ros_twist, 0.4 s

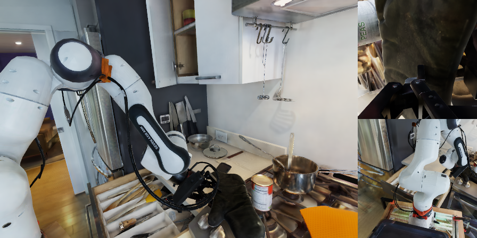R 560 -269 75, 53 -55 -64, -33 56 -76, 50. Camera -3 -570 566, 75 61 -24, 61 -79 -9

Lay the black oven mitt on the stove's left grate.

twist: {linear: {x: -0.047, y: 0.080, z: 0.062}, angular: {x: 0.07, y: 0.02, z: -0.07}}
gripper: {position: 0.052}
